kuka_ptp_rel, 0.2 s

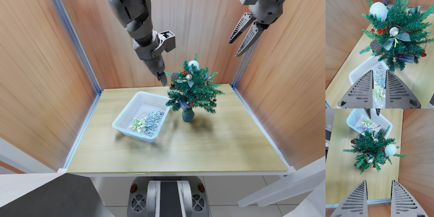R joints 88 -43 -155 -96 49 -11 62, 434 -266 480, 30 14 -94, 94 14 32, 67. L joints -74 19 144 -111 -126 32 4, 408 32 337, 39 -21 -90, -80 -55 -23, 35. Base. Head 0 45. Camera -114 27 679, 71 0 -71, 0 -100 -1

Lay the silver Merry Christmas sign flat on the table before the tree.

R: GRIP(68.7)
L: PTP_REL {A1 1.70, A2 0.93, A3 1.49, A4 -0.40, A5 -2.27, A6 -1.30, A7 2.78}
L: GRIP(36.5)
